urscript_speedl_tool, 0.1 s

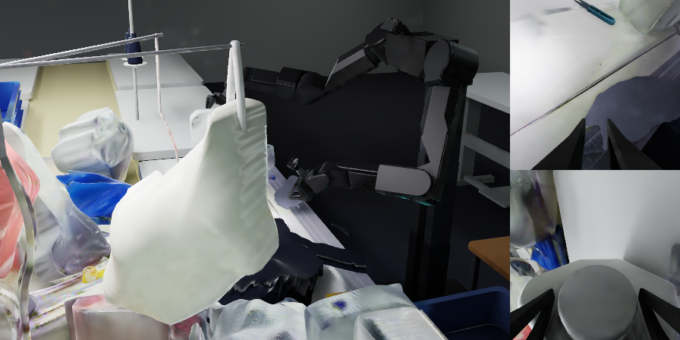R -158 672 2446, -51 76 -40, 76 62 21, 88. L 123 805 1980, -64 61 46, 41 -23 88, 21. Camera 859, 0 34 94, 100 0 0

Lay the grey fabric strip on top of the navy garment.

speedl(in_tool([0.000, -0.001, 0.000, -0.70, -0.01, 0.11]), a=5) # right
rq_move(31) # right
speedl(in_tool([-0.001, 0.050, 0.021, -0.27, -0.23, 0.53]), a=5) # left
rq_move(188) # left
